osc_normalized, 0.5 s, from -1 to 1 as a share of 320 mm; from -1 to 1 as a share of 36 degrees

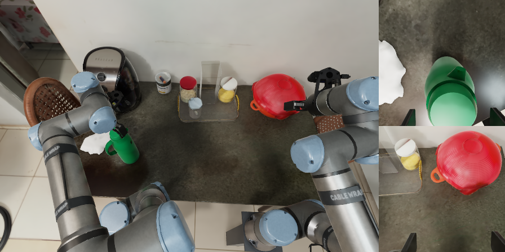R 375 -360 427, 50 1 -87, 1 -100 0, 88. L 334 358 265, 0 0 -100, -50 -87 0, 88. Camera -88 18 1035, 52 3 -85, 5 -100 0

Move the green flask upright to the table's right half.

[0.000, 0.000, 0.000, 0.000, 0.000, 0.000, -1.00, -0.001, 0.000, -0.016, 0.001, -0.005, 0.003, -0.09]
